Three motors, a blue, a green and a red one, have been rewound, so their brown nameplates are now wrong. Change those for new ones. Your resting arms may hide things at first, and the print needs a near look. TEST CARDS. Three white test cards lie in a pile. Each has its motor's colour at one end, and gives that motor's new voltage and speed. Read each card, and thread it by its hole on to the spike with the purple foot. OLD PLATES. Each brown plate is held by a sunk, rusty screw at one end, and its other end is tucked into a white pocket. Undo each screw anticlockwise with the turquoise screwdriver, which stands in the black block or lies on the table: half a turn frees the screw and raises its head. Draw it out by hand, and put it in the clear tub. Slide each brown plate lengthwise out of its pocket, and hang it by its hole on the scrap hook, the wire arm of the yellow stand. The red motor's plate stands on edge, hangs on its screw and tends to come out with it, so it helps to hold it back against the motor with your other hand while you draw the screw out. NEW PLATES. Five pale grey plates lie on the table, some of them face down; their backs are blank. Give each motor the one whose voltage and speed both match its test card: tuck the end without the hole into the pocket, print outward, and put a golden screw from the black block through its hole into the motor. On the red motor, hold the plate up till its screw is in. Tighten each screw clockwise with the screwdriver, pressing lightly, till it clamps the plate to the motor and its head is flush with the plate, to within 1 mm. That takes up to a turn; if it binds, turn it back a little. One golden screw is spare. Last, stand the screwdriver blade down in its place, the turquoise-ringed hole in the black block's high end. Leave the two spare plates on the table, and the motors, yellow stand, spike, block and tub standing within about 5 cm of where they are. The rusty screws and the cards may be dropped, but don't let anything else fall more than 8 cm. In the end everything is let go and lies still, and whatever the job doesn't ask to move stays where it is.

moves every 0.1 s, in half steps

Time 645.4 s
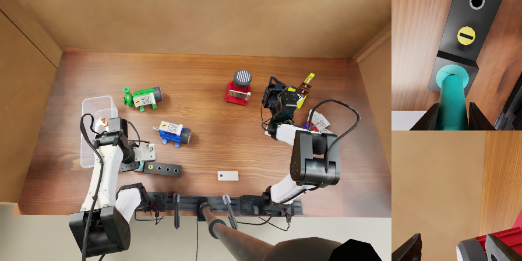C569 R575695381498525597494597475053 L437713299500600499522500403022

L502510502
L502508502
L502508502
L502506500
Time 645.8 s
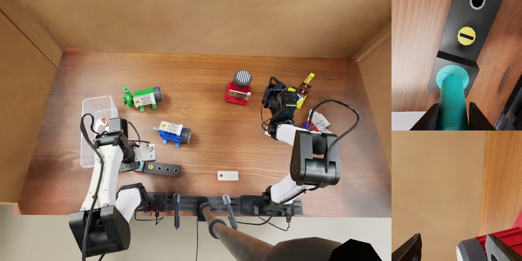C569 R575695381498525597494597475053 L437713299500600500522500403022

L502506500
L502504500
hold
hold
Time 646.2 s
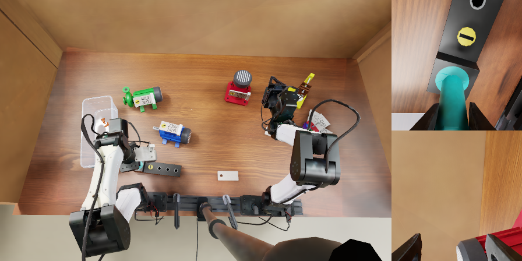C569 R575695381498525597494597475053 L437714299500600500522500403022

hold
hold
L500500502500498498531
L500500502500498500531
L500500500500500500523
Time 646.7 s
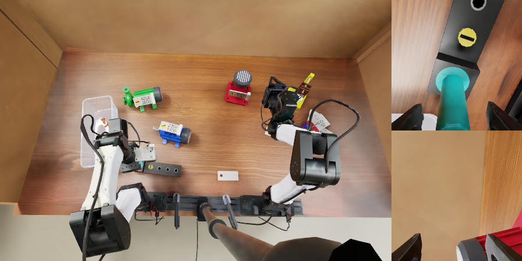C569 R575695381498525597494597475053 L437714299501600500523500403051

hold
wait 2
L500480500
L500460498
L500440502
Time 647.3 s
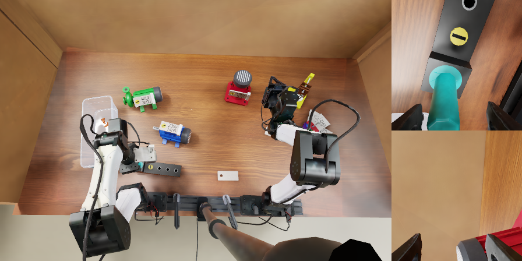C569 R575695381498525597494597475053 L437712297501600497523497403051

L497428514506500502500
L497428514506500502500
L497430514506500502500
L499450512506500502500
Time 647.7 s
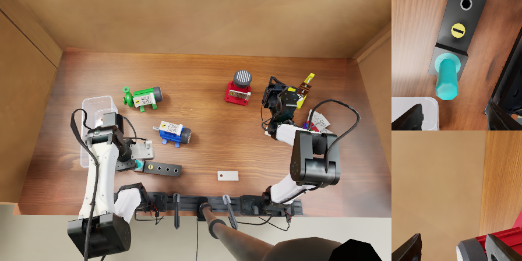C569 R575695381498525597494597475053 L437702298501600498523498403051

L499470512506500502500
L498482506
L500484506
L500484506
L498484506
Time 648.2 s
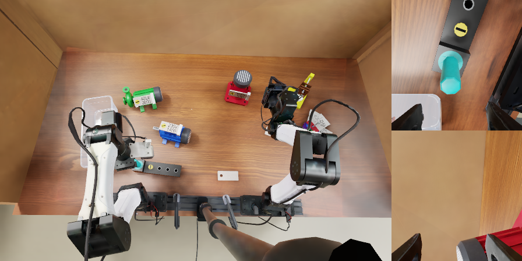C569 R575695381498525597494597475053 L437700298501600499523499403051

L498488506
L500492504
hold
hold
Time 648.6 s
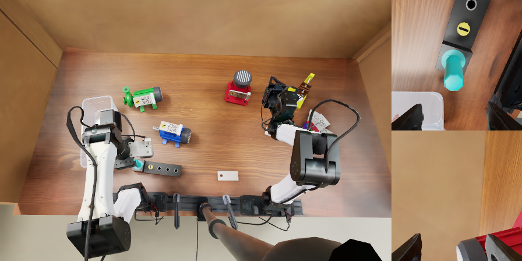C569 R575695381498525597494597475053 L437699299500600500523500403051

hold
hold
hold
hold
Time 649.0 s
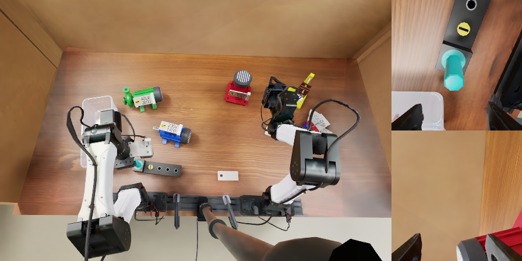C569 R575695381498525597494597475053 L437699299500600500523500403051

hold
hold
hold
hold
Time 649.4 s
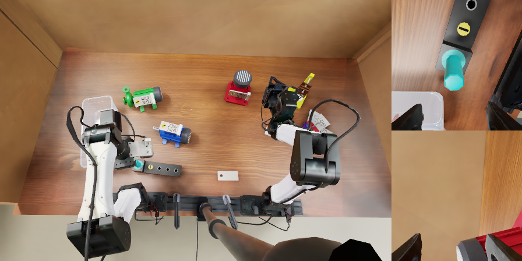C569 R575695381498525597494597475053 L437699299500600500523500403051

hold
hold
hold
hold
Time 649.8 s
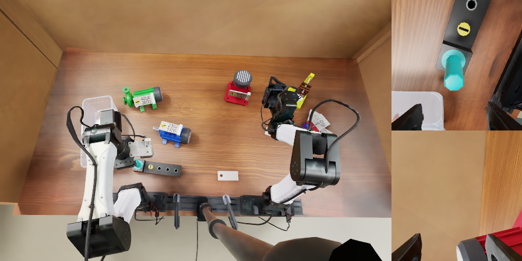C569 R575695381498525597494597475053 L437699299500600500523500403051

done
